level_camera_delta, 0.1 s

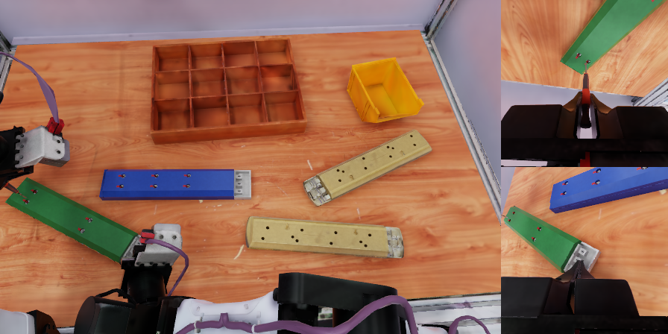R -195 670 164, -29 39 87, 90 41 11, 0. L -429 579 271, 0 100 2, 25 2 -97, 13. Camera 697, 2 89 46, 100 -2 0

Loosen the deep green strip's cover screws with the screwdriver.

R511527494496497490500 L499500499500500500487
